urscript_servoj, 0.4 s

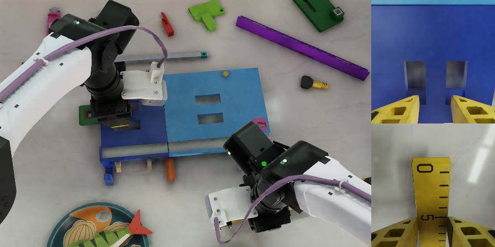R joints 37 85 49 -51 0 -65, 196 -163 39, 3 3 -100, 98 21 4, 25. L joints -27 124 104 -65 8 57, 383 83 69, 2 -16 -99, -100 -8 0, 29. Camera 3 2 859, 40 -5 -91, -3 -100 4
servoj([0.6437, 1.4921, 0.8477, -0.8843, 0.0010, -1.1417]) # right
rq_move(186) # right
servoj([-0.4734, 2.1579, 1.8166, -1.1294, 0.1401, 1.0034]) # left
rq_move(176) # left

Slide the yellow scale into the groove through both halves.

servoj([0.6390, 1.4266, 0.9233, -1.0579, -0.0069, -1.1466]) # right
rq_move(255) # right
servoj([-0.4878, 2.1873, 1.7945, -1.0832, 0.1407, 0.9975]) # left
rq_move(174) # left
